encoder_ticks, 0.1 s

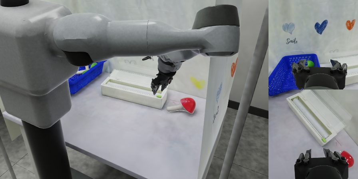R joints 55 18 -114 112 60 -32 -17, 446 -260 152, 31 29 -91, 86 -49 14, 44. L joints 98 -74 -35 -129 -12 17 2, 418 217 221, 96 -14 -25, -15 -99 0, 89. Camera -493 -652 840, 73 40 -56, 48 -88 0
2670,2252,747,3322,2726,1687,1856,44,3161,1206,1654,580,1913,2239,2070,89

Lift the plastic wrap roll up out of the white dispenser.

2659,2360,751,3257,2733,1697,1810,43,3161,1206,1654,580,1913,2239,2070,89
